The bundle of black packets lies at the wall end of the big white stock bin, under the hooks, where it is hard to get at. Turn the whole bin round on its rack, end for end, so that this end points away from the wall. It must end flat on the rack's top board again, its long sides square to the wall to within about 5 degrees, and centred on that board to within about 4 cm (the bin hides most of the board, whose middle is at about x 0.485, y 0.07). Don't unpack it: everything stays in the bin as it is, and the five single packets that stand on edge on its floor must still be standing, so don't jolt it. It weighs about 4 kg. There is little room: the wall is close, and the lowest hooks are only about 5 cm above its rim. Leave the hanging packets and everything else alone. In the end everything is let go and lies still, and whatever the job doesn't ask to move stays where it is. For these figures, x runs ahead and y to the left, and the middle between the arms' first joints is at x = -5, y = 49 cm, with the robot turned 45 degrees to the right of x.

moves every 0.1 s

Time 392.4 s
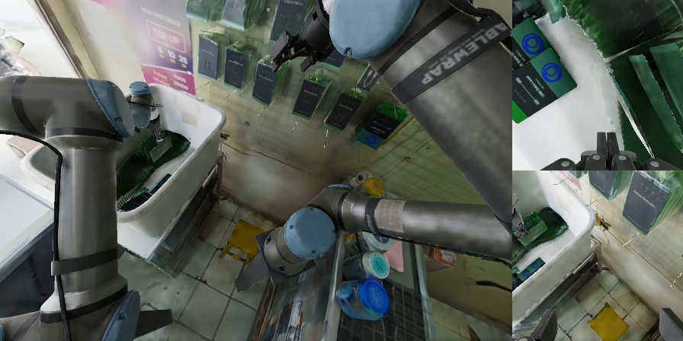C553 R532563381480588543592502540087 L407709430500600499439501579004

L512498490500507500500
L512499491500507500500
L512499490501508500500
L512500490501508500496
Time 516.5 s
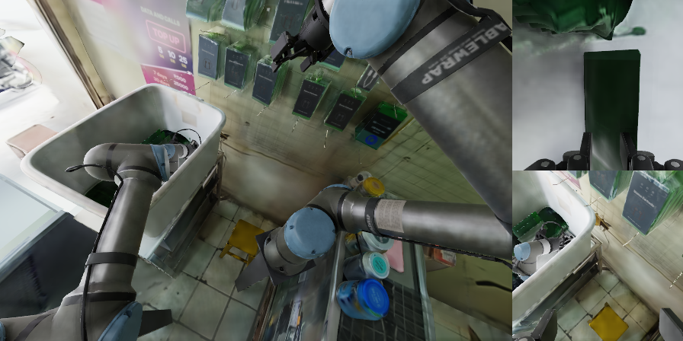C553 R532563381480588543592502540087 L450745457532565569527424560028

L498493501
L498494501
L499494502
L499495501
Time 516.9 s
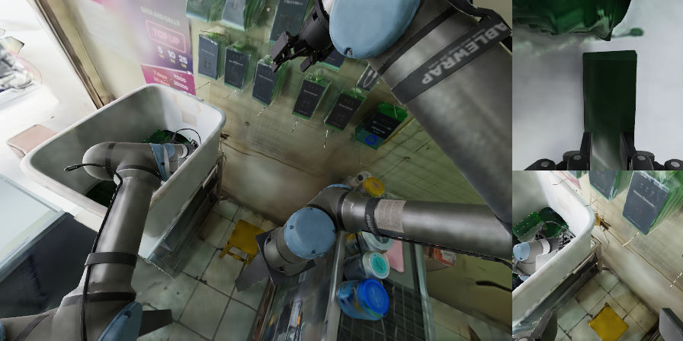C553 R532563381480588543592502540087 L450744457531565569527424560028

L499495502
L499496502
L499496502
L499497501
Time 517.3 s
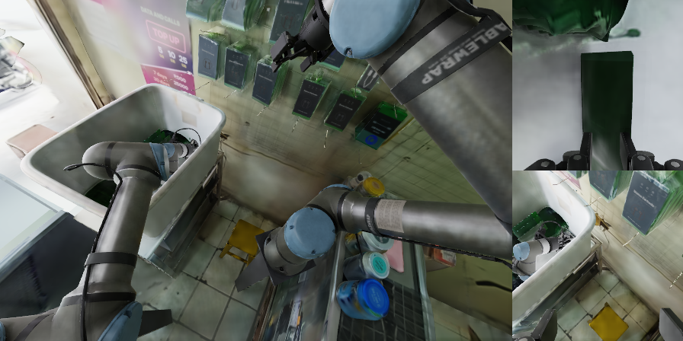C553 R532563381480588543592502540087 L450743458531565569527424559028

L499498501
hold
L500499500
hold
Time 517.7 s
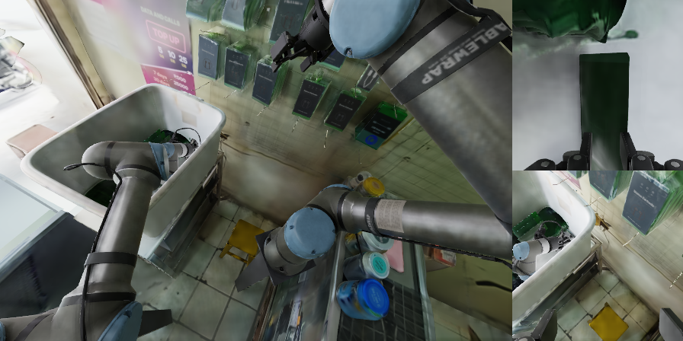C553 R532563381480588543592502540087 L450743458531565569527424559028

hold
hold
hold
hold
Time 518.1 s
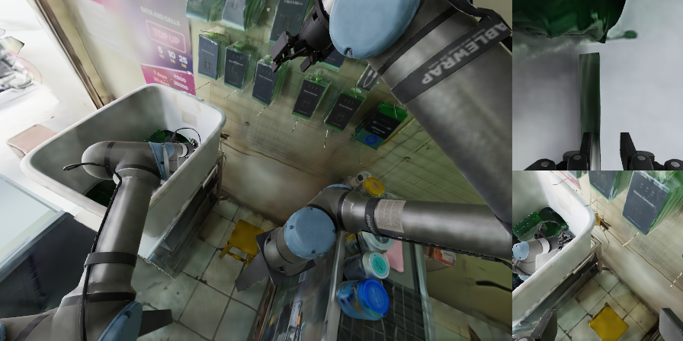C553 R532563381480588543592502540087 L450743458531565569527424559028

L500501500498500500500
L501501501496500501500
L501502502492500503500
L502502504491500505500
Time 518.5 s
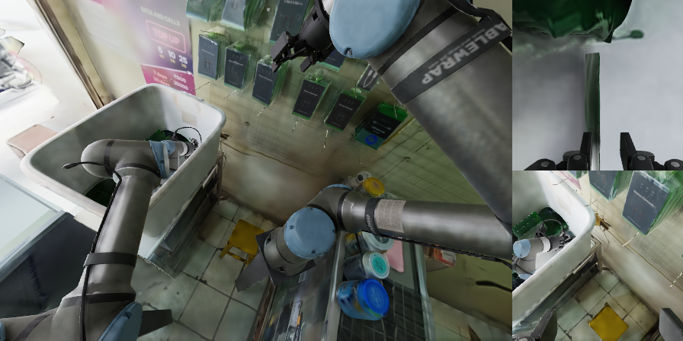C553 R532563381480588543592502540087 L450744458530570565528429564028

L502501503493500504500
L502501503494500503500
L502502503493500503500
L502502504493500504500
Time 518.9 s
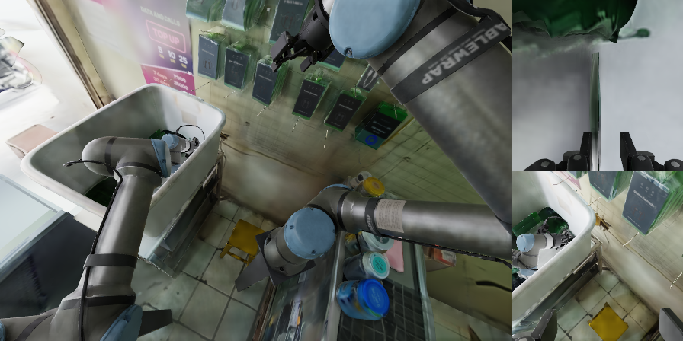C553 R532563381480588543592502540087 L450745459527577558531436570028

L502501503493500504500
L502501502494500503500
L502500503494500503500
L501501503495500502500
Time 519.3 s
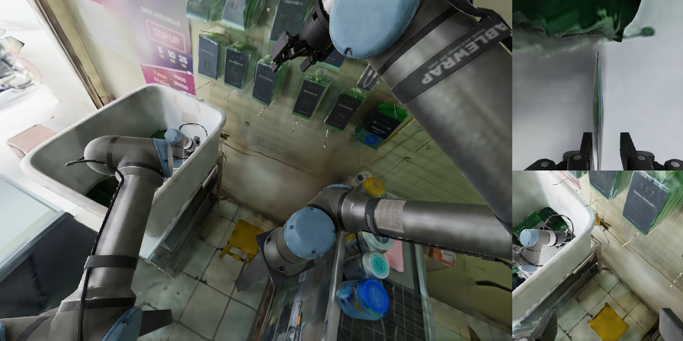C553 R532563381480588543592502540087 L451745459523583551534443575028

L501500503495501502500
L501501502495501502500
L502501502495500503500
L502501503495500503500
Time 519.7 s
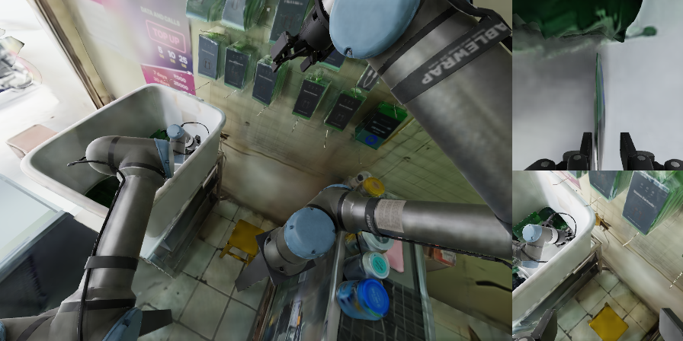C553 R532563381480588543592502540087 L451746460521586546535450579028

L502501502496500502500
L501502501496500502500
L502505499495500502500
L502505500494500503500
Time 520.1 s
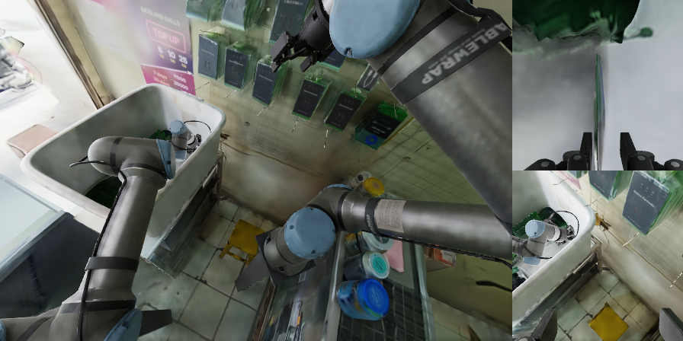C553 R532563381480588543592502540087 L451745461519589541537455581028

L502505500495500502500
L501504499496500502500
L501504499
L501504499498500501490
